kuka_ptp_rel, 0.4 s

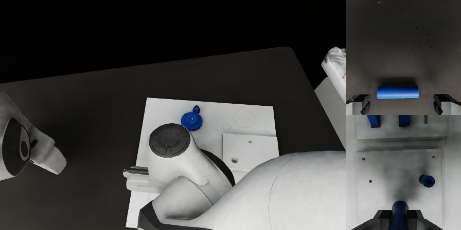R joints 13 1 17 -150 -2 152 94, 373 -29 42, 0 0 -100, -29 -96 0, 15. L joints 11 16 -5 -131 1 146 85, 525 301 30, -2 -1 -100, -57 -82 2, 70. Camera 143 7 765, 53 -9 -85, -18 -98 0

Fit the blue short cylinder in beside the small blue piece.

R: PTP_REL {A1 0.01, A2 -0.02, A3 0.00, A4 -0.04, A5 0.03, A6 0.02, A7 -0.32}
R: GRIP(0.0)
L: PTP_REL {A1 0.06, A2 -0.08, A3 0.03, A4 0.01, A5 -0.03, A6 -0.07, A7 0.11}
L: GRIP(71.7)
